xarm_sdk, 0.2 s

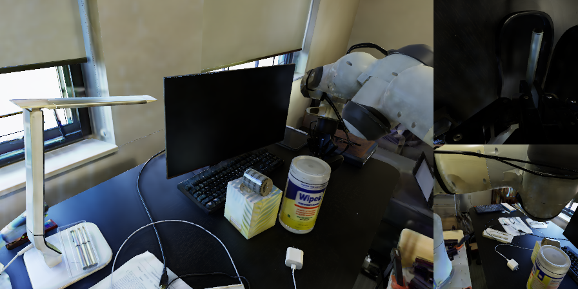R 448 -469 60, -10 42 -90, -88 39 27, 8. Camera 235 516 616, 50 -72 -48, -80 -60 7
arm.set_servo_cartesian([447.8, -468.7, 60.5, 163.1, 19.2, -119.6])
arm.set_gripper_position(80)

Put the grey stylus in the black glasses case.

arm.set_servo_cartesian([445.8, -467.7, 51.5, 163.0, 19.1, -119.6])
arm.set_gripper_position(3)
